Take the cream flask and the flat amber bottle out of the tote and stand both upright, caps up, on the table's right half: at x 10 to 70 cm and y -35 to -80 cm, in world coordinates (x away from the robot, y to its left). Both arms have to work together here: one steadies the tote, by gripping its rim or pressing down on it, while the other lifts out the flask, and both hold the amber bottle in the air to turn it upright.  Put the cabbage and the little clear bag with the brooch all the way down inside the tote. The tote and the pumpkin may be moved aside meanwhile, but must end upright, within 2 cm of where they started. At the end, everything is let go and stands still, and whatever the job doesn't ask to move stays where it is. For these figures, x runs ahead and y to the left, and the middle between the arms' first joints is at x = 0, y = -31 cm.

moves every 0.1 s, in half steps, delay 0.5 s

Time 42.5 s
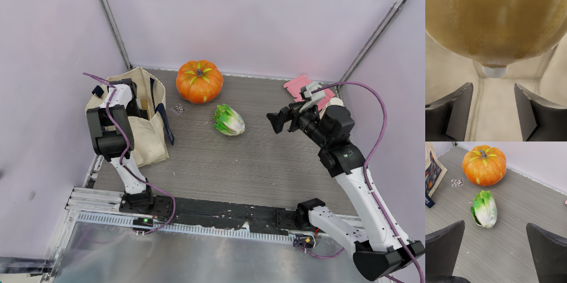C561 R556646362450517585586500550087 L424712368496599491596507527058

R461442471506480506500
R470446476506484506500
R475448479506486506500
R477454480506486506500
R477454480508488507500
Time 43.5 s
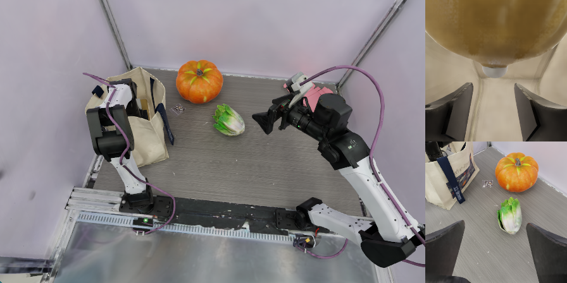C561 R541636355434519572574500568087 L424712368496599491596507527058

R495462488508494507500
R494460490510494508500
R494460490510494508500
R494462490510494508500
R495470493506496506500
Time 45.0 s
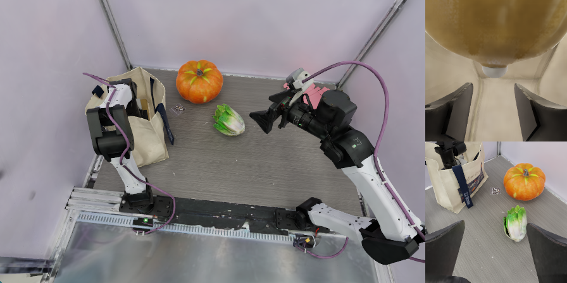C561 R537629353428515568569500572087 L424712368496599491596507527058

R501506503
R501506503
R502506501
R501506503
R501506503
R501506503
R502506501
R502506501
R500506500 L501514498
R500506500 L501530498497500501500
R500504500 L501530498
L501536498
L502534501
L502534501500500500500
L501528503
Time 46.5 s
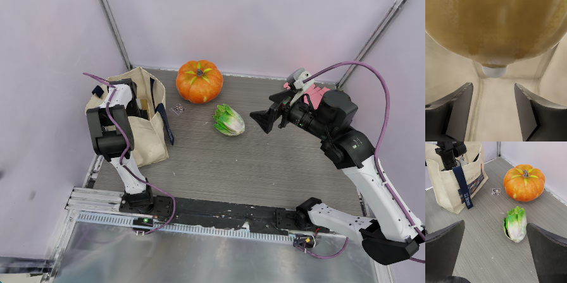C561 R537629353428514568569500572087 L424712368496599491596507527058

L500526504
L501524503
L501524503
L502526501498500499500
L501528503
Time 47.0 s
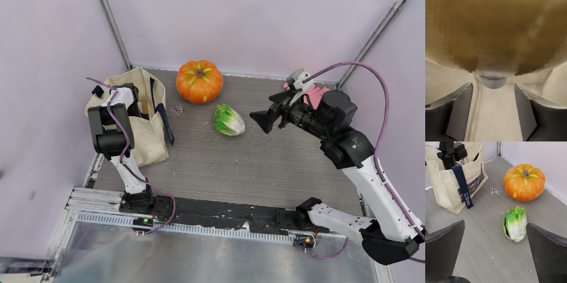C561 R537629353428515568569500572087 L425718367496599489596507527058

L502522501
L500516500
L500508500
L500506500
L500506500
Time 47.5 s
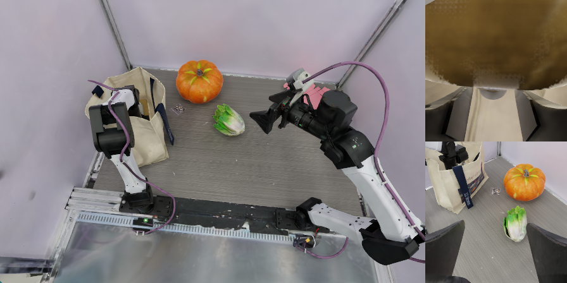C561 R537629353428515568569500573087 L425721367496599488596507527058

L500506500500500500460
L500506500500500500460
L497506501501500503460
L497506501501496503464
L497506501499496502464
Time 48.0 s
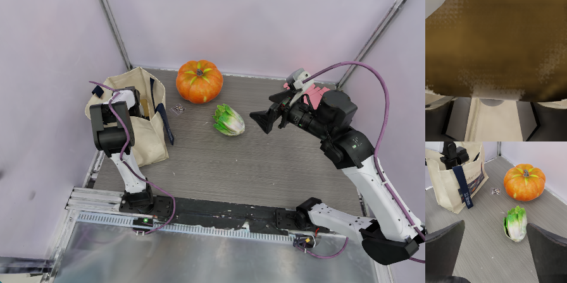C561 R537629353428515568569500573087 L425722367496599488596507527058

L497506501501498503464
L497506501
L497506501
L497506501
L497506501
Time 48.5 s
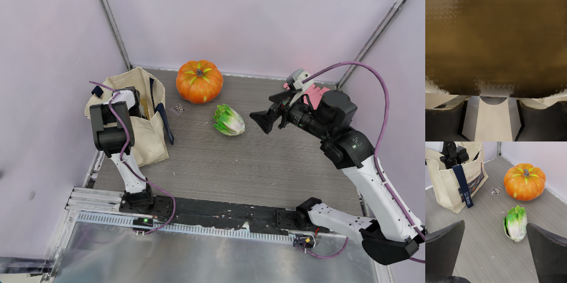C561 R537629353428515568569500573087 L425722367497599487597506526037

L497506501
L497506501
L497506501
L497506501
L497488501
L497468501
L497448501
L498428503
L497406510502498501490
L498390515505498498490
L498382520508498498490
L500378521511498497490
L500374521513498498490
L502370522517500498490
L501366523522502501490
L501362523528502504490
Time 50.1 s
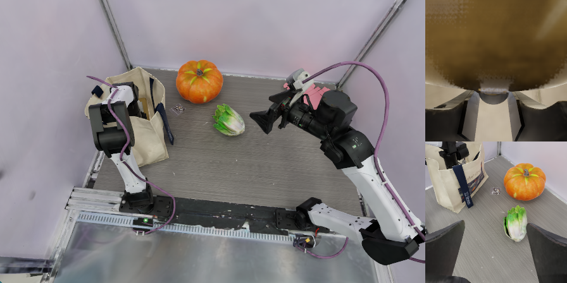C561 R537629353428515568569500573087 L425716368498599486596505526037

L499356522537504507490
L498350520547504510490
L499352513554504514490
L502356505558504519490
L504364497559504521490
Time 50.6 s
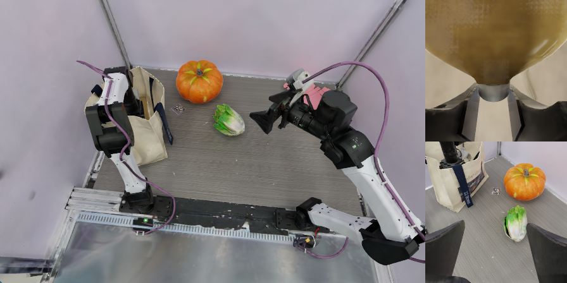C561 R537629353428515568569500573087 L424701374500600491596503527037

L501372498564504524490
L504376505566504525490
L508376511569504525490
L504360525575502526490
L500344537579500526490
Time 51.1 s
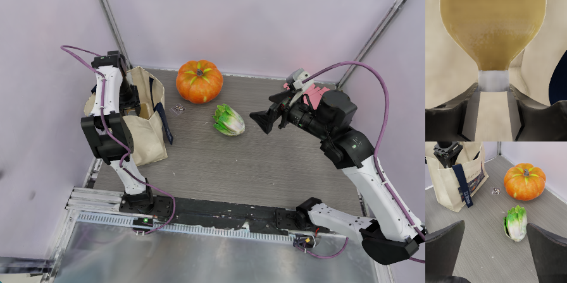C561 R537629353428515568569500573087 L424684378495599513596501528037

L495360541571500524490
L490344547579500523490
L489364549570500518490
L489340544576500519490
L491350536568500517490
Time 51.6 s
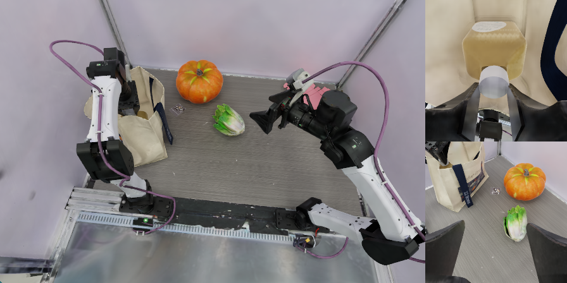C561 R537629353428515568569500573087 L426671374487593534596504526037

L493358533565500515490
L489332533575504517490
L489342533572504515490
L489348533570502514490
L492356535564502513490
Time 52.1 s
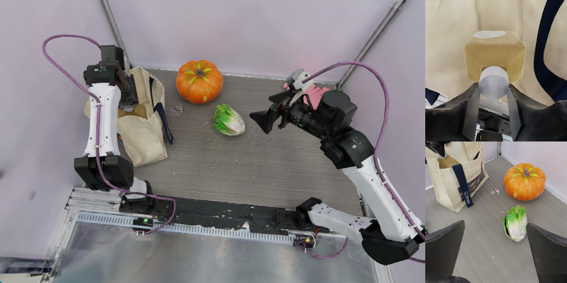C561 R537629353428515568569500573087 L425663375481586548596506527037

L489330535576506515490
L489334535573506513490
L490340534572506515490
L490346534568504513490
L494356536566504514490
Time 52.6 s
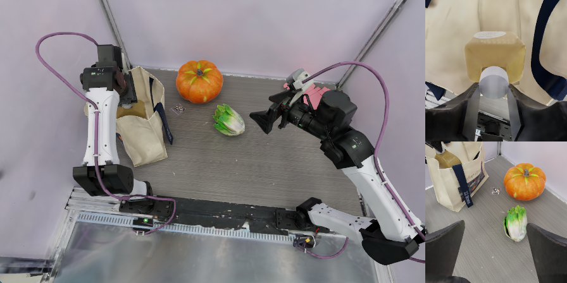C561 R537629353428515568569500573087 L425658375480581555596506527037

L492324535577506513490
L492324535577506513490
L493330533576506512490
L495352534567504512490
L495338534572508510490
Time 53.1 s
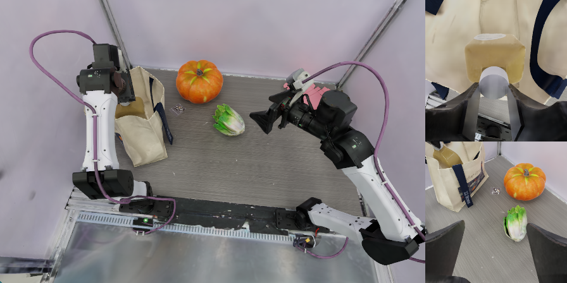C561 R537629353428515568569500573087 L425655375480578559596505526037

L494350536566508509490
L497352535566506509490
L497356535565506511490
L504322534577510513490
L504326534574510511490
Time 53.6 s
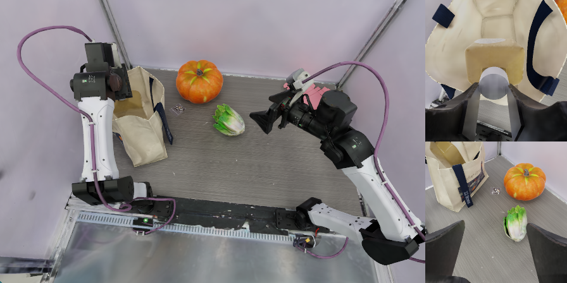C561 R537629353428515568569500573087 L424647375479570568597504525037

L503332531571508512490
L501344530567506512490
L500358530562504512490
L502322529576508512490
L503324527574508511490
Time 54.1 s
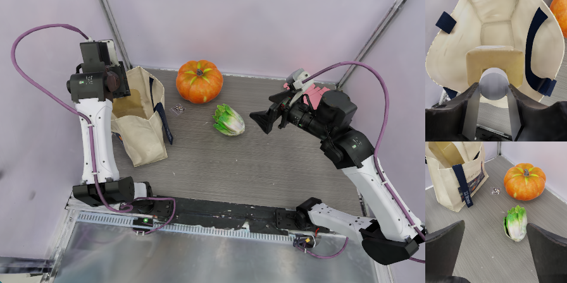C561 R537629353428515568569500573087 L424644376481567572597502524037

L503330527571508512490
L502352526565506511490
L508334532568508513490
L507348533563508510490
L507352533560508511490
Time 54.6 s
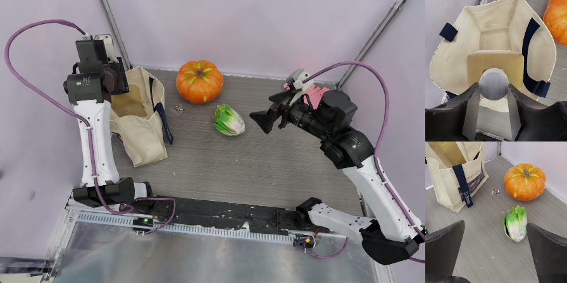C561 R537629353428515568569500573087 L424638376482561577598501522037

L509324537571510512490
L511340538565510511490
L509350537563508510490
L518324542572514510490
L516340541566514509490
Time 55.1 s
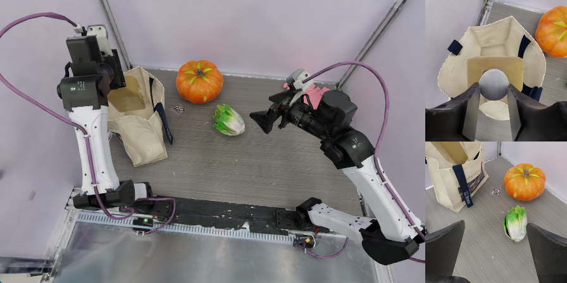C561 R537629353428515568569500573087 L425628376482550585598501520037

L515346538563512510490
L526318540572518510490
L523332536568514510490
L523340533563514510490
L519358527560510508490
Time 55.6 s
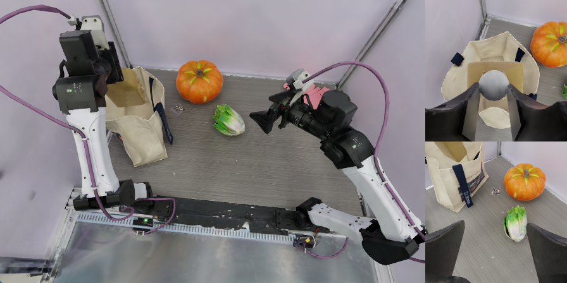C561 R537629353428515568569500573087 L425621377484542589598500518037

L542342539565520506490
L539350538562518507490
L535350536562516505490
L522356526560512504490
L539332533567518503490
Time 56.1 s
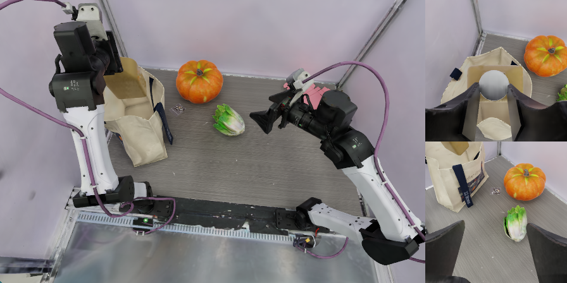C561 R537629353428515568569500573087 L427613380488533593599500513037

L537336532567516503490
L534342530564514504490
L525356521561510502490
L542356519562516500490
L539358517560514499490
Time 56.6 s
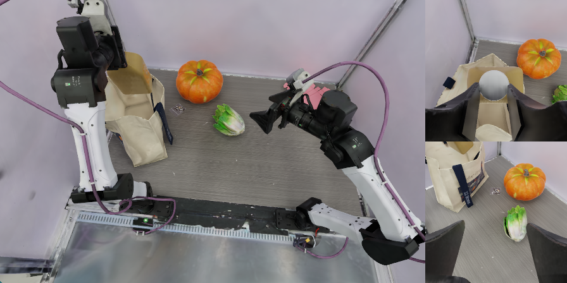C561 R537629353428515568569500573087 L431610383494530595600499507037

L537358516560514499490
L552350522563518498490
L540354518561514497490
L535354515561512497490
L522356510561508497490
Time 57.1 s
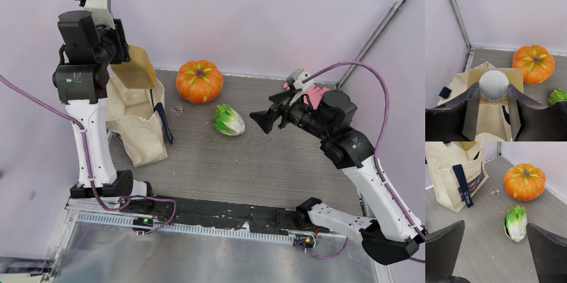C561 R537629353428515568569500573087 L435606386499526597600499501037

L534348512564510497490
L534350510562510496490
L531352510562510496490
L518354508560506495490
L541356505559512492490
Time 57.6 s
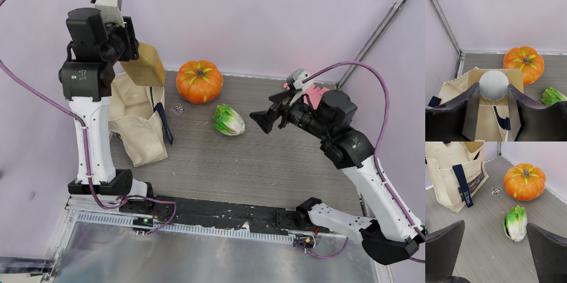C561 R537629353428515568569500573087 L442605388507524597600499493037

L539358504558512494490
L537358504558512494490
L553356504559518492490
L542356503559514489490
L537356503559512489490
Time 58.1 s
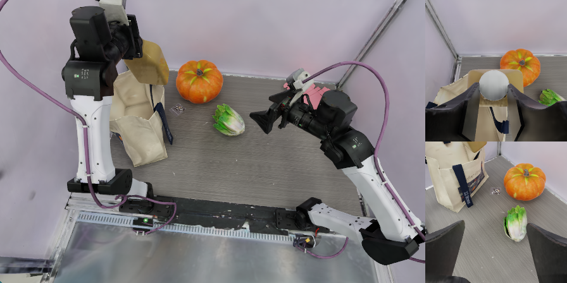C561 R537629353428515568569500573087 L445604389510522597600499490037

L522356501559508489490
L537354503560512487490
L536356502559510489490
L534356501559510489490
L552360497556516485490
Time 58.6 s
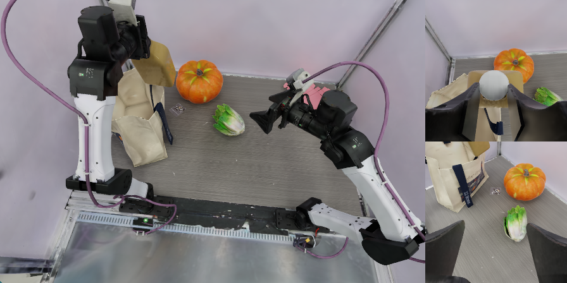C561 R537629353428515568569500573087 L451604390516522596599500484037

L540360497556512485490
L565362495556520485490
L550362496554516485490
L562364496555520483490
L574368491554522482490
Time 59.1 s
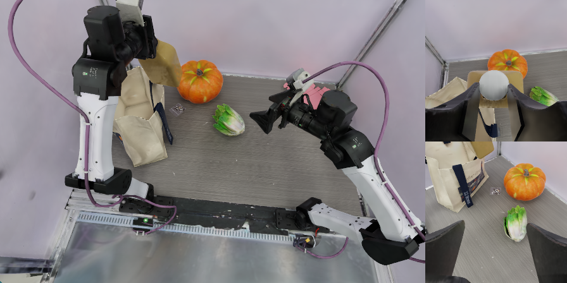C561 R537629353428515568569500573087 L456604390521521595598500479037

L562368491552518481490
L575372489550522480490
L577378490548524479490
L588382485547526478490
L598382477545530477490
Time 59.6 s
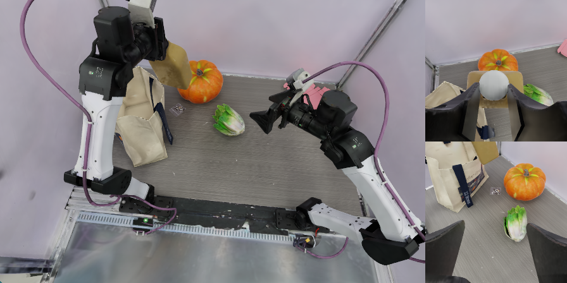C561 R537629353428515568569500573087 L465604388529521593595500470037

L598384477543530476490
L596388476542528473490
L593388476542528473490
L588386473542526471490
L567384482542520471490
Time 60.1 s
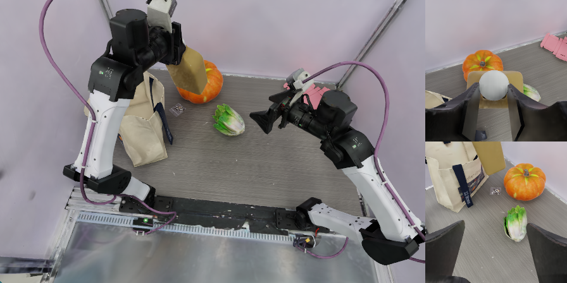C561 R537629353428515568569500573087 L478605385543522588590500456037

L560388487540516470490
L552390492538514469490
L552390492538512469490
L551390491536512468490
L546390496536510468490
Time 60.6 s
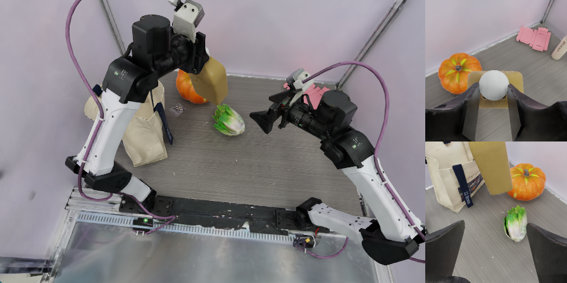C561 R537629353428515568569500573087 L495607378558523578580500440037

L539390499536508468490
L534388501536508465490
L534386501536508465490
L535386499536508465490
L536386497536508465490
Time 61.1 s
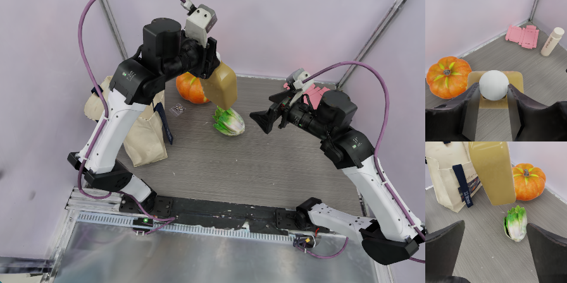C561 R537629353428515568569500573087 L502608375564524573575500434037

L533388498536508465490
L525384500536506465490
L520384504536504465490
L519384504536504465490
L519384504536504465490
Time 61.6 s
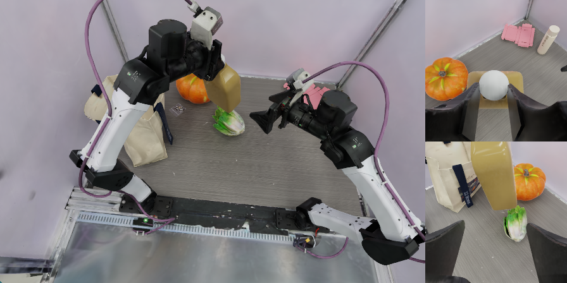C561 R537629353428515568569500573087 L505609374566525571573500432037

L519384504536504465490
L518384505536502465490
L516390504535502467490
L510398506531500469490
L506406506527500472490
L503418506525500475490
L502428505522500478490
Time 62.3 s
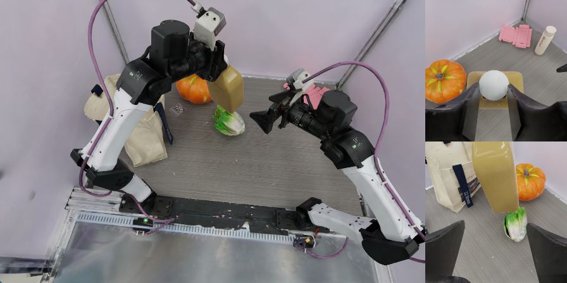C561 R537629353428515568569500573087 L507608374567523570572500431037

L502440505520500481490
L498452503515498485490
L499460502511498488490
L497464501510498490490
L497466501510500490490
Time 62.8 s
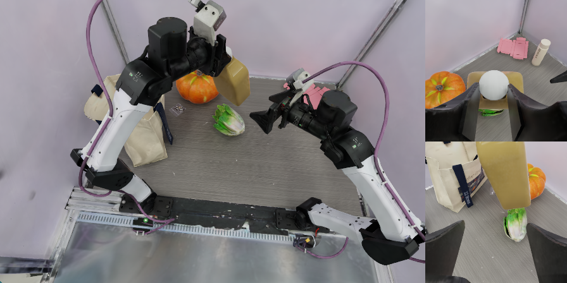C561 R537629353428515568569500573087 L509601374569513571571500430037

L500466500510500490490
L500468500510500490490
L500468500510500490490
L499468502510500490490
L499468502510500490490
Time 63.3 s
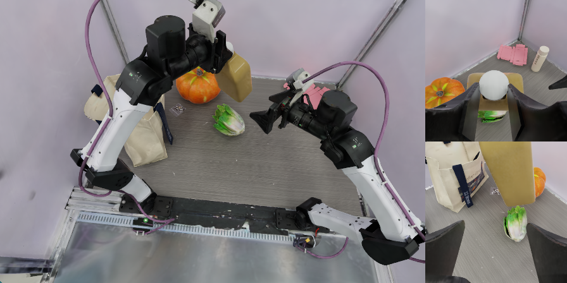C561 R537629353428515568569500573087 L509599374570509571571500430037

L500468500510500490490
L503470502509500491490
L504472505509500491490
L505476507509500491490
L505476507508500493490
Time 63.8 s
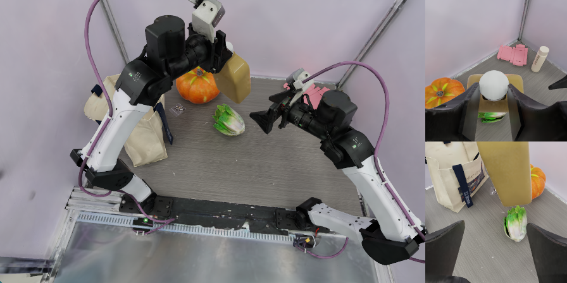C561 R537629353428515568569500573087 L509599374570509571571500430037

L508476507508500493490
L508476507507500492490
R485492523512502491500 L506476506507500492490
R470482550524502481500 L505476507508500490490
R473482549524502481500 L506476506508500493490
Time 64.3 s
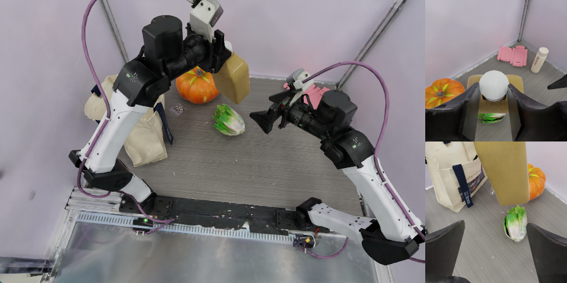C561 R537629353428515568569500573087 L508598373570508571571500430037

R470474559533502477500 L506476506508500493490
R468474565538504473500 L506476506508500493490
R478462547537502479500 L505476507508500490490
R471462552535502483500 L505476507508500490490
R470474554530504483500 L506476506507500492490
R460476556526502487500 L507478504508500493490
R454486554518502492500 L507478504508500493490
R459494548512502495500 L506478506507500492490
